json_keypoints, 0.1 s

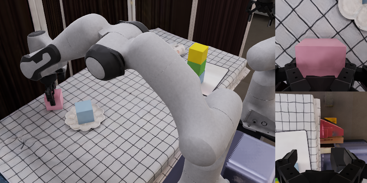R 170 -546 307, 0 0 -100, -100 -2 0, 85. L 744 280 47, 0 -1 -100, -75 66 0, 65. Camera -173 759 840, 51 -60 -62, -76 -65 0
{"right": {"points": [169.5, -546.2, 427.4, 222.1, -544.6, 307.4, 117.2, -546.9, 307.3]}, "left": {"points": [744.0, 281.4, 166.8, 711.7, 308.5, 46.7, 775.3, 252.3, 46.9]}}

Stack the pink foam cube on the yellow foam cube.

{"left": {"points": [744.2, 281.1, 208.5, 726.8, 295.0, 88.5, 760.4, 265.4, 88.6]}}
